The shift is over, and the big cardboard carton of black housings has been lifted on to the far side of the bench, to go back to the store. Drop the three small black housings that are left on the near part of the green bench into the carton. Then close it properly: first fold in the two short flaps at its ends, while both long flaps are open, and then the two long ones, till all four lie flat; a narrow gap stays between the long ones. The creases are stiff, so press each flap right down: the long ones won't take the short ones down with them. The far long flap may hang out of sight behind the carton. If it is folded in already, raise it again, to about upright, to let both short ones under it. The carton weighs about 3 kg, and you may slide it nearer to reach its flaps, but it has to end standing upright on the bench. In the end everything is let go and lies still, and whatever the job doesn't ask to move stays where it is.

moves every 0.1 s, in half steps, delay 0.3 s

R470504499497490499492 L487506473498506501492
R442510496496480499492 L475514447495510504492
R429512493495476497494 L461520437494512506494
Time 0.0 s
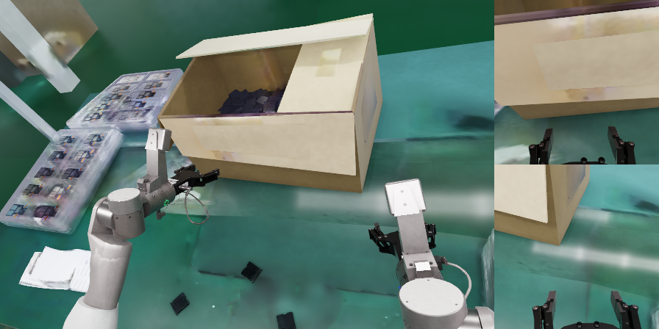C547 R530652328507560579600498492070e516642201 L425647383531557576592501461070e374639263

R453508496497484497500 L475512455497508503500
R453508496495484497500 L471512457497508503500
R439510494495478497500 L472516444495512504500e433480461
R429510495495474497500 L460518435496512506500e422472452
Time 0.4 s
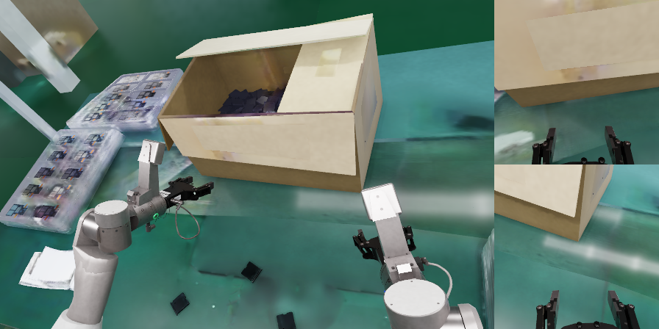C547 R519655327498563578600497505062e520641201 L420650373535560572589502455062e364638257

R455504498497484499500 L471514457497506505500
R455506498497484499500 L475514455497508503500
R440510496495480497500 L472514444495512504500
R429512495495476497500 L460518433494512506500
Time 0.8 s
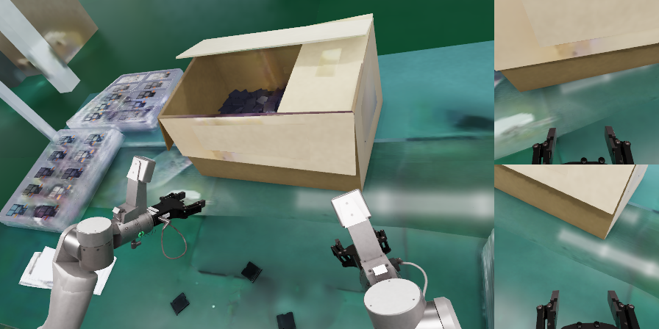C547 R508656326488565575598497519062e524640202 L415652362539563567585502448062e353634249

R453508498497484497500 L473514454497508505500e447462466
R455508498497484497500 L475514455497508503500e447454466
R442510496495478497500 L469516443496510506500
R431512495493476498500 L463520432494512506500
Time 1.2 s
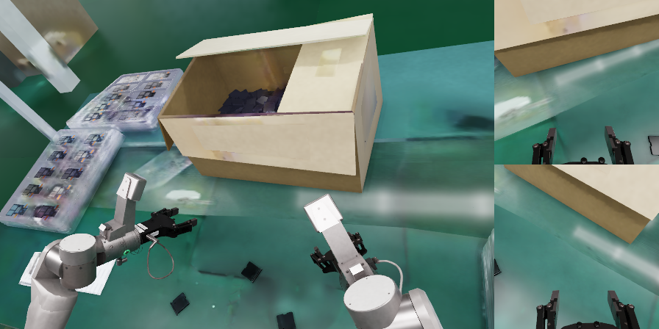C547 R497658325479567571595496531062e526639205 L411654353543565563582502442062e345629242

R455508498497484497500 L477516453495508504500
R453506498497484497500e519494527 L473516454495508504500
R442510496495480497500 L471514442495512504500e463444457
R432512497495476497500 L462520433494512506500e465436448
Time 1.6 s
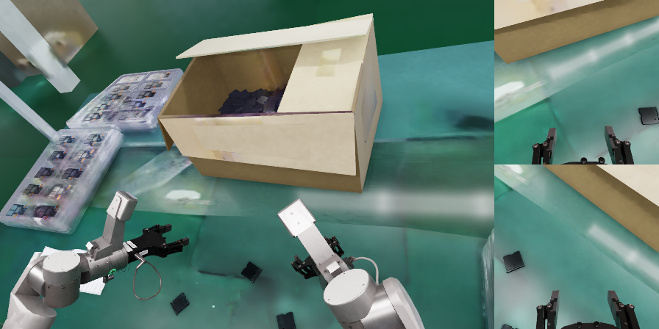C547 R485660324470570565590497544062e529639210 L406657342545568558577502437062e335620234

R456508499497484499500 L475516454496508506500
R456508499497484497500 L475516454495508504500
R440510496495478497500 L473514441495512504500
R429510495495474497500 L463520432494512506500
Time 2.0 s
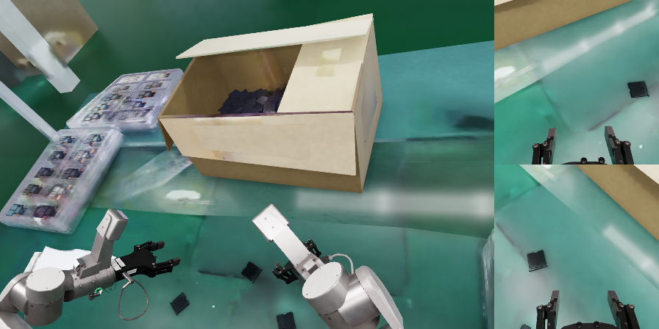C547 R474662323463572558583497556062e532637216 L400660332548570552572502431062e330610225

R454504500497484499500 L475514454495508504500
R454512502497486499500 L475520455495508504500
R444522501497482499500 L475526449495510504500
R441524500497482499500 L472532444495508504500
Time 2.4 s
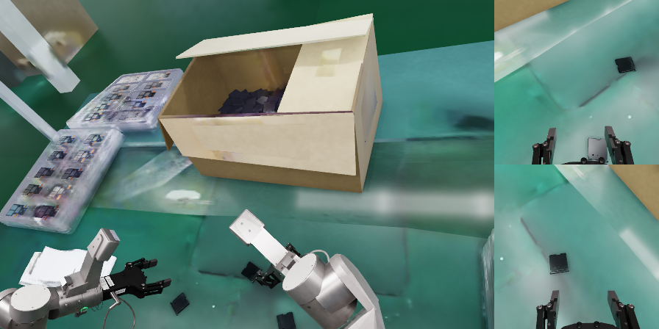C547 R462664322456575549573498568062e532636225 L395663320550574546567501425062e328601216

R461516502497488499500 L476524459494506502500
R474520504499492498500 L488528476
R481526506 L496532493
R484528503498498501500 L500534494498502501500
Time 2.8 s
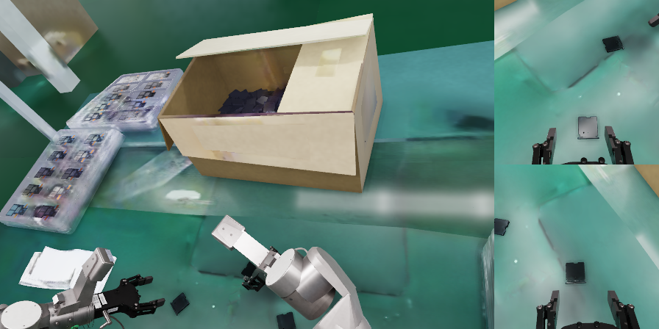C547 R452669322451576543565500576062e530636230 L391667311552575540561500421062e328596211

R488522502 L501526496
R490518501500498500500 L501522496
R490516501e502496508 L501518497
R492516501500498500500e502496508 L501516497
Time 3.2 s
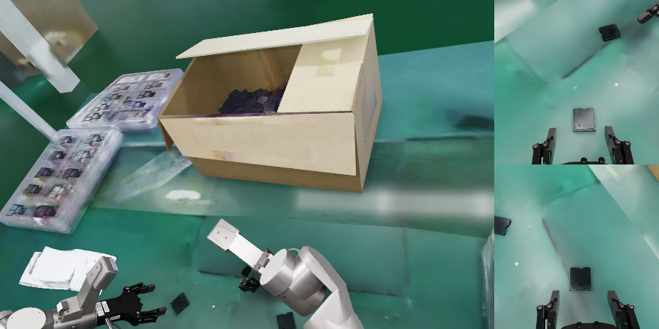C547 R450673323451576542564499577062e529636232 L390672310552576540561500421062e327596211

R496514501 L501516497501502502500
R496514501499498498500 L501516497
R494510502 L499512498
R494504502 L499506498
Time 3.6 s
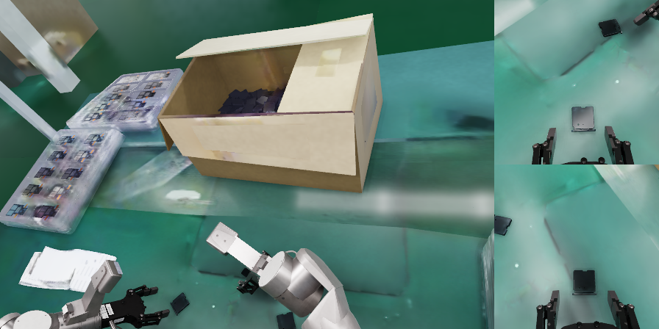C547 R448676323450576541563499578062e529636233 L390676310552576539560500420062e327596212

L500504500
hold
hold
R497502503 L503506503
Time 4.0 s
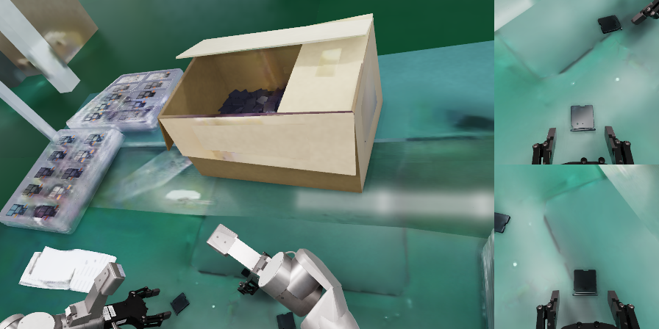C547 R447678323450577540562499578062e528636233 L391677309552576539560500420062e327597212

R496508508 L508510504
R494510508 L509510503
R494508506 L508508504
R494508506 L508510504
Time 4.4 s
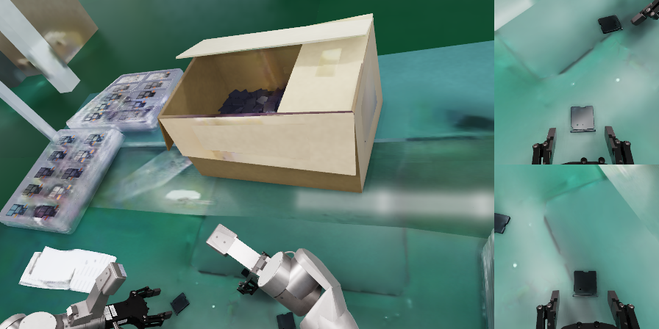C547 R447678324450577541562499578062e528636234 L391678310552576539560501420062e327597213

R494508508 L508512506
R494510508 L510512505498502501500
R494508506 L508508504
R494508506 L508508504
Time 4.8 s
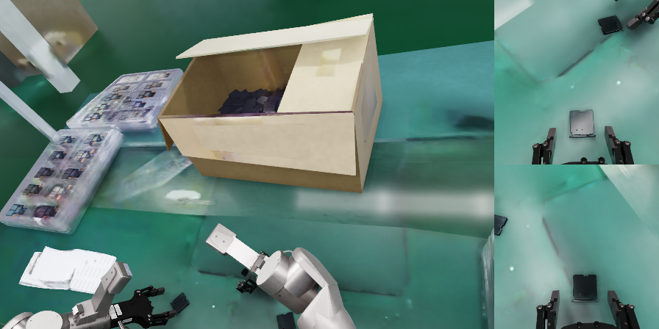C547 R445680325450577540562499578062e526636235 L393680310552576539560500420062e327599215

R494508508 L508510504
R494510508 L510512505
R496508506 L508510506
R495510504 L508510504
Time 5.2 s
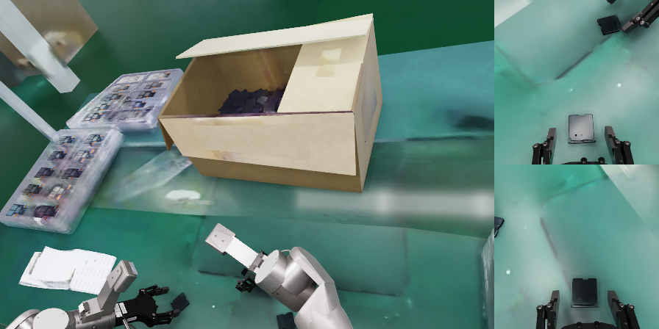C547 R444681326450577540562499578062e525636235 L394681311552576538559500419062e327600217

R496512506 L505514503
R497514505 L505516503
R499510503 L505512503
R498510501 L503512501
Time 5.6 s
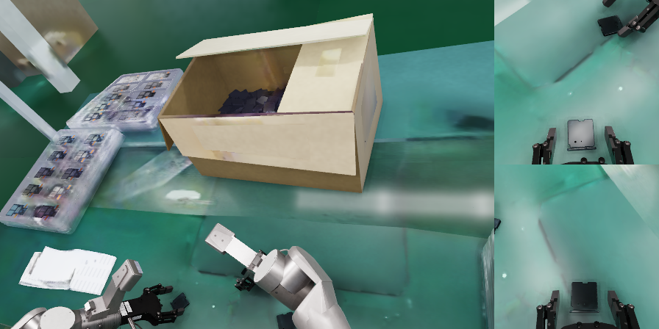C547 R443684328450577541562499578062e524636236 L396684312552576538559500419062e327602219

R498512501 L500514500
R499516498 L500516500
R499514498 L500512500
R499514498 L500514500
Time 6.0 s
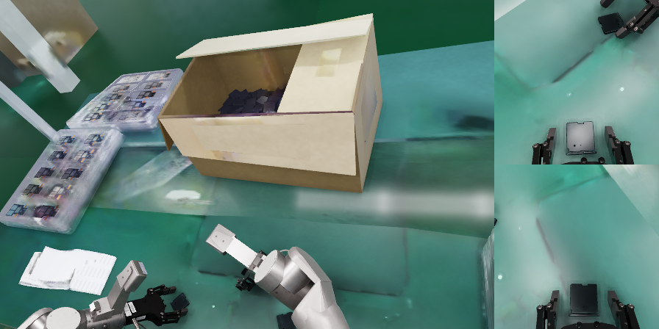C547 R443685328450576541562499578062e523636237 L397686312552576538559500419062e327603220

R500500500 L500500500
R500500500 L500500500
hold
hold
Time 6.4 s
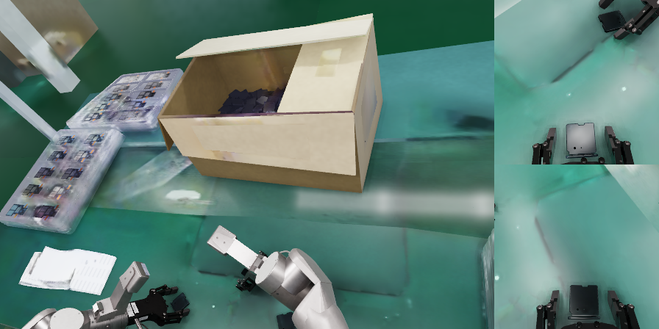C547 R443687329450576541562499578062e523637236 L397687313552576538559500419062e328604220

R499502498500500500490 L500502500502500499490
R499504498501500502490 L500504500502500499490
R499506498500500500466 L499506498500500500466
R502506499500500500471 L499506498498500501471
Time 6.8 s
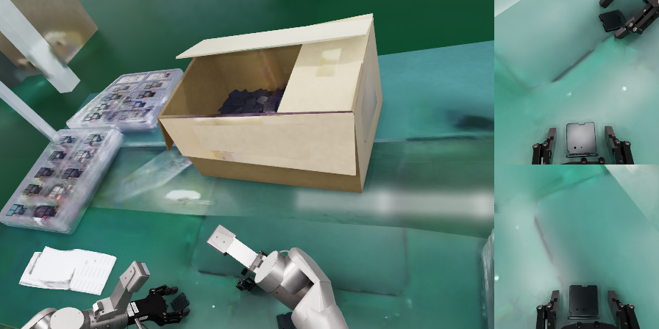C547 R443687329450576541562499578061e523637237 L397687313552576539559500419061e328604221

R503506497500500500482 L496506499498500501482
R503504497500500500491 L495504497500500500491
R503504497497500499491 L495504497500500500491
R503504497497500499491 L495504497499500503491
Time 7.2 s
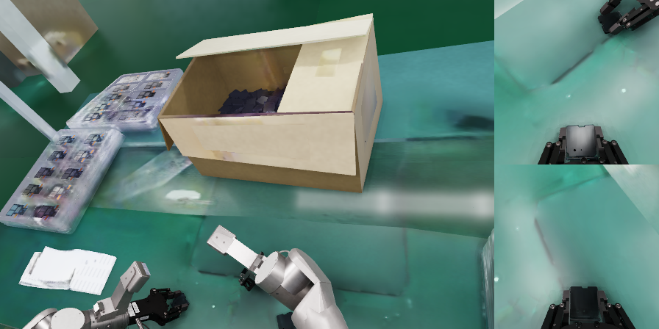C547 R442687329449576542562499578035e523637237 L398687313553576539559500419035e328605221

R503504497 L496504499
R501504497 L497504499
R501504497 L497504499
R501504497 L497504497
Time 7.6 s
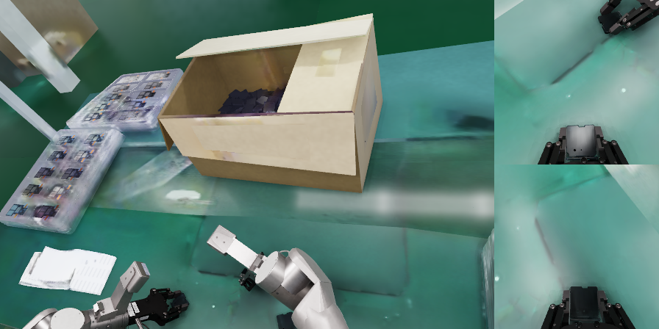C547 R442687329450576541562499578035e523637237 L398687313553576539559500419035e328604221

R502504499 L497504497
R501504497 L497504499
R501504497 L497504499
R501504497 L497504497
R504472507500502500490 L501466508500498500490
R507440515 L502430518
R508410533510508505490 L516402550510496493490
R511402547515512508490 L520402569516490491490
R513406546514516510490 L524406583517486488490
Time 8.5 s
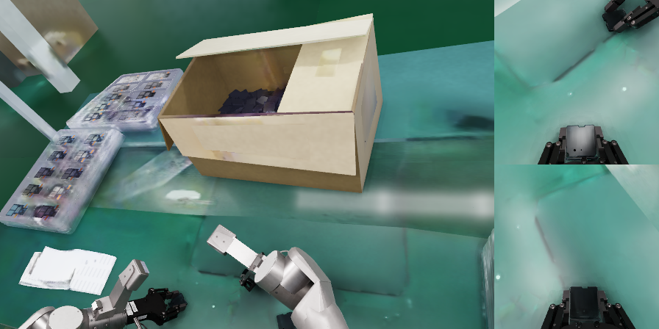C547 R443683329450577540563500578035e523636237 L397682314551577538560499420035e328605221

R513404553516520512490 L527406592519486486490
R513404555519522513490 L528406594519486486490
R515406552519520513490 L529408591519486488490
R515406552519520513490 L531408589519486488490
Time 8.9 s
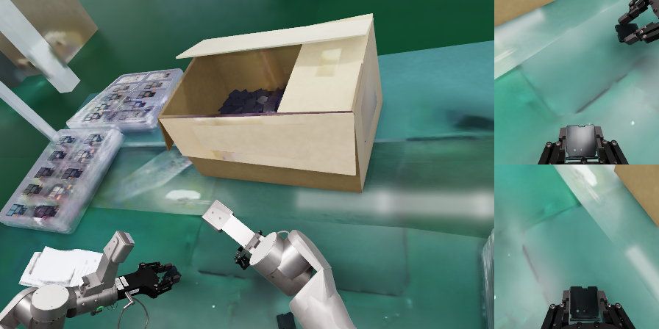C547 R447665339452570554572495570035e522636238 L401665329552569549567502426035e329608224

R515406554519522513490 L531406589519484486490
R515406554517522513490 L531406589519484486490
R517406553517522513490 L531408589519486486490
R517402553519522513490 L529408590519486486490
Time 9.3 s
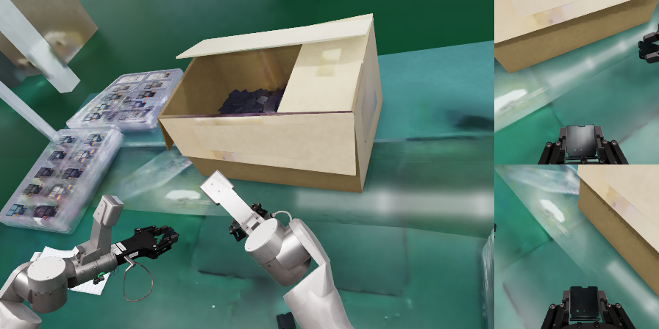C547 R450650348456560567581494559035e517637239 L404651344551561561575504434035e333616232

R517402553521522512490 L529408590519486486490
R516402556521522512490e474488531 L531406589518486484490
R518404555519522513490e481482538 L530406587518484484490
R520414561516518510490 L528410588519484486490
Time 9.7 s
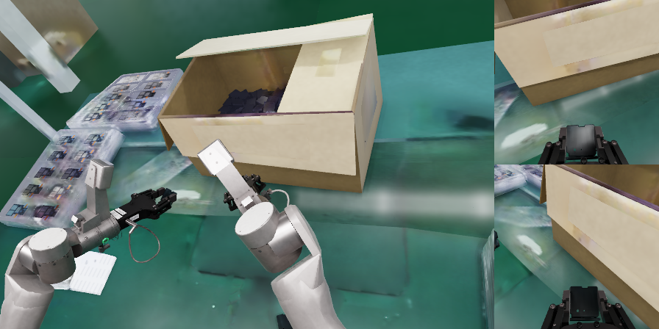C547 R454633359464548580590494544035e509637242 L409634362548549573582504443035e341625245

R519420567514516510490 L531412589517486486490
R521440565509514508490 L528432579512490490490
R519456559506510504490e509468548 L527448571508494493490e533486569
R520464555506508504490e522466548 L524460568506494494490e526482563
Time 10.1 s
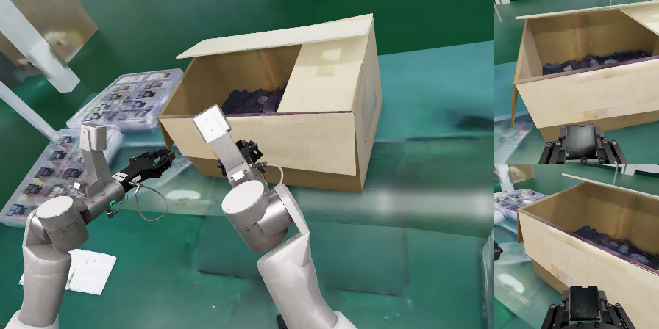C547 R458616370473536589595497530035e504634248 L413618379542536583589502454035e352631260

R516474537504506501490 L516472543505496496490
R514482537 L518480543
R516486550500502500490e519464540 L523486558499498498490
R521484560498504501490e523456547 L526484569
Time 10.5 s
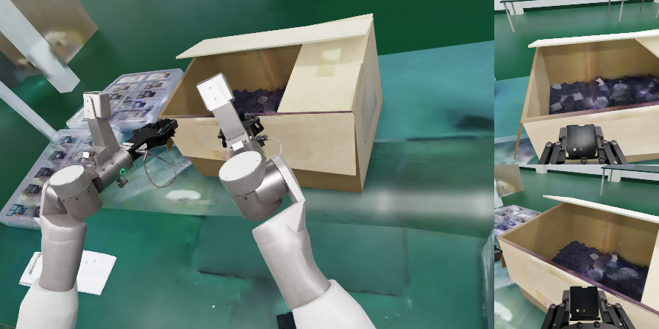C547 R462609381478531592597500523035e504629257 L417609393539531587591501459035e360629274

R517486539 L518484544
R515488539 L517492545498498501490
R516496551497500499490 L523500558
R522498556e522448541 L529500564496500501490e523460552
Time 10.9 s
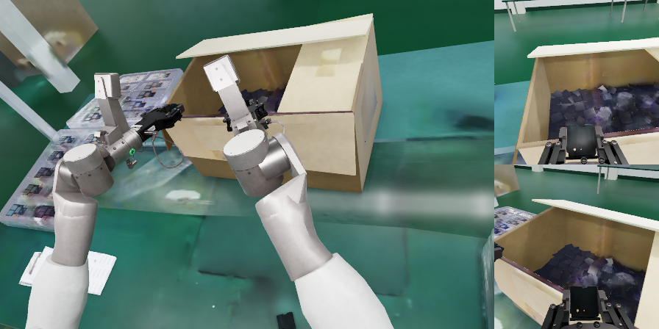C547 R465608390480533592598500521035e507623264 L421608404538531587592500460035e365626283

R512490538e524458530 L518498543e512468536
R516494531499502498490 L512492536498500501490
R512496530497500499490 L511496534
R507494529 L517496532500502500490
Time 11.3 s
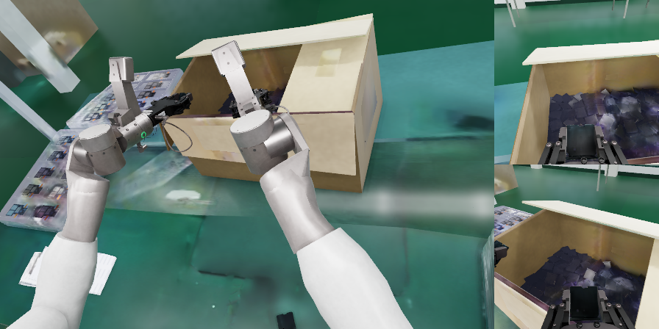C547 R468609399480535592598501521035e509616269 L425609414537534586592500461035e370620290

R504492524500500500490 L515498527
R502494518e512470517 L511496522498500501490
R500492515500500500490e516470516 L510496518
R509492516 L509494516
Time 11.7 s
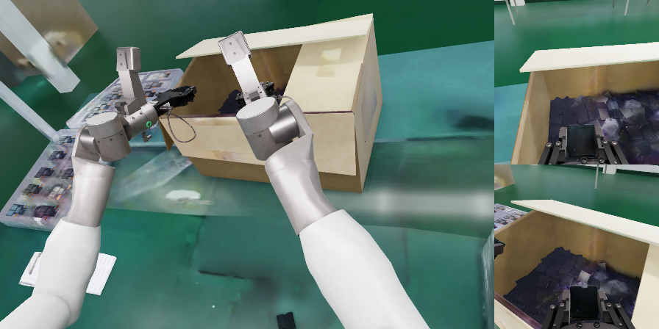C547 R471610405481537591598500520035e511610273 L427609421537536586592500461035e372616295

R507492515499500498490 L509496514
R502494514 L509496514
R498492513 L509496514
R496492508501498502516 L507496508500502500516
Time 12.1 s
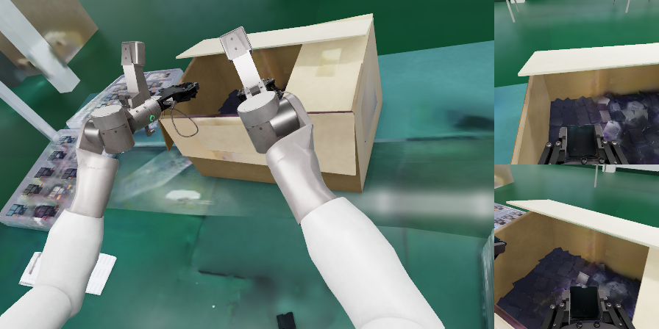C547 R472610407481537591598500520035e512607275 L427610424536537586592500461035e374614298

R497492503501500502516e508488506 L507494502500502500516
R496492501500500500512e509490503 L504492501502500499512
R503492501 L503494501
R501492502 L504494501
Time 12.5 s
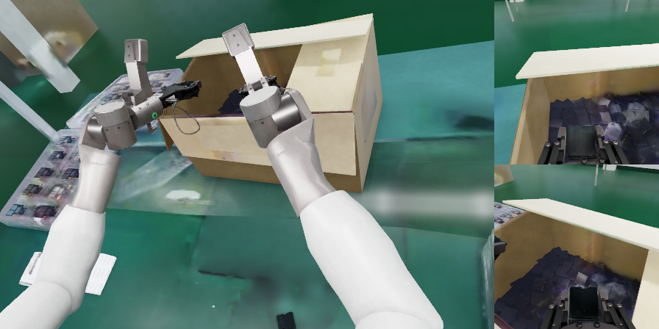C547 R472610409481538590598500520042e512605276 L428610426536538585592500461042e375612299

R500494500 L504496499
R498494501 L502496499
R498496501
hold
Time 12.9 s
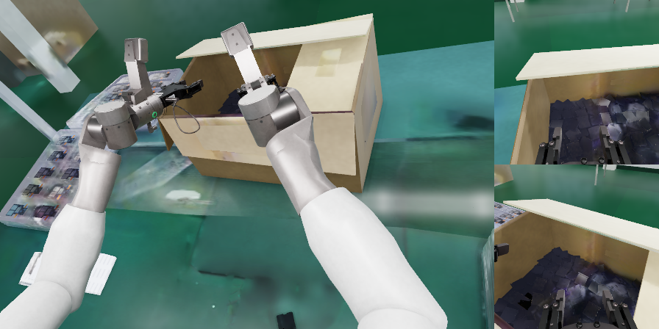C547 R472610409481538590598500520049e513603277 L428609426536537585592500461049e375612299

hold
hold
hold
hold
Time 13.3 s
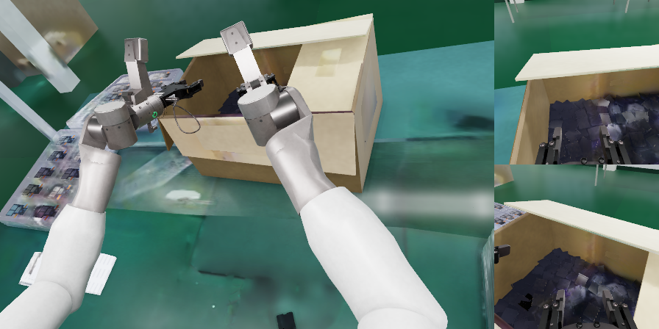C547 R472609409481538590598500520049e513604276 L429609426536537586592500461049e375613298

hold
R493496477 L491498471
R486494456 L482494443
R480496445 L474494431
R488500462 L480496452
R487500460 L482498451
R489498451e520526479 L480498439498502501500
R482498445e522528476 L477498430
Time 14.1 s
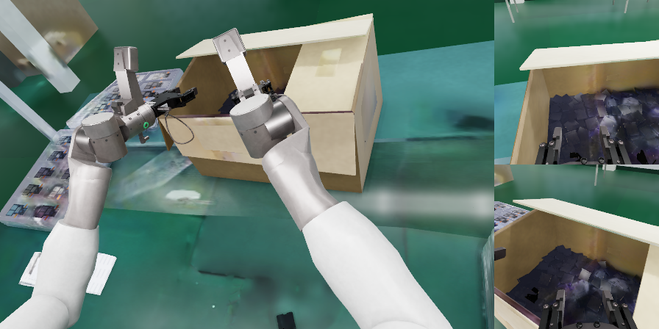C547 R469608401481538591598500521049e515609273 L425608415536537586592500461049e370618292

R490500461 L480498452
R491502459503502501460 L490508449499504503513e461508469
R494504449503504501460 L493516437497506503513e450506463
R490508442500502500463e512530471 L491520427498508507508
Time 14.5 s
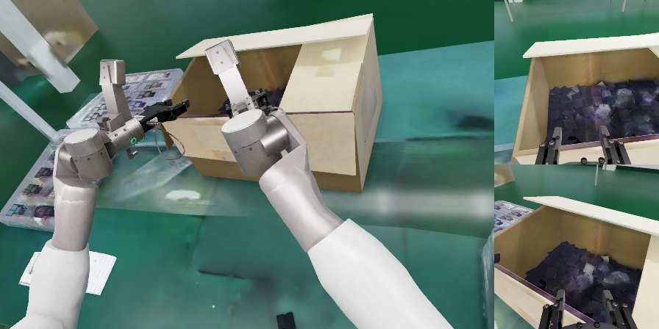C547 R467607393481538591598500520049e517614270 L422607404537537585592500460049e366622286

R494506460500502500482e515514482 L496516449499506504500
R498506461502504499500 L502522453497508505500
R503510451504506499500 L511532444496512506500
R500516441502504499500 L513538435494514506500e447488465
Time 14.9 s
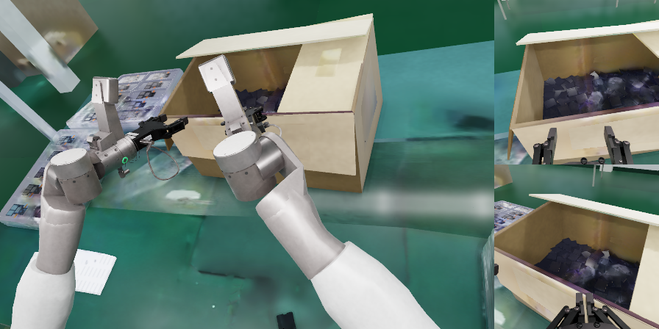C547 R465607384483537591598500518002e518619265 L421609393540539583590501456061e358624279

R502514460500504500500 L509528455495510504500e452482475
R507514462503506501500 L508534460496510508500
R513518456504510501500e516524465 L520542450496514508500
R515526447504510501500e518526458 L525550440494518508500
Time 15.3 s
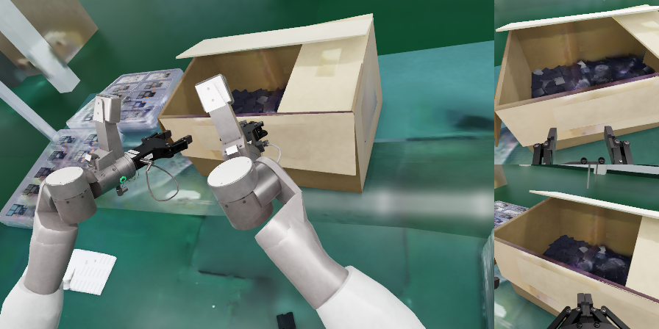C547 R465609374487536593599499514000e519625259 L423615381546543578586502449061e351624273

R509520462502506499500 L516538457496512506500e463476482
R513520462502508499500 L516536457496512508500e464472486
R518520458504510499500 L517542448495514510500
R518528450504512501500 L524550438492518509500
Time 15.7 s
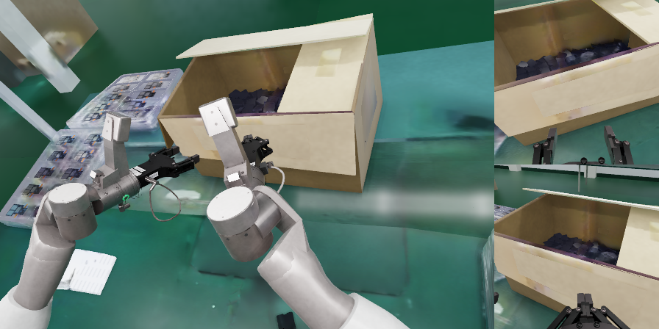C547 R468613366493533594600499507000e521629252 L427622372552546572580503441061e344621268

R514522464504508501500 L516536457496512506500
R511524463502508499500 L516536457496512506500
R520524458504510499500 L519542448494514506500e475476489
R518528450504510501500 L522550438492518509500e474472490
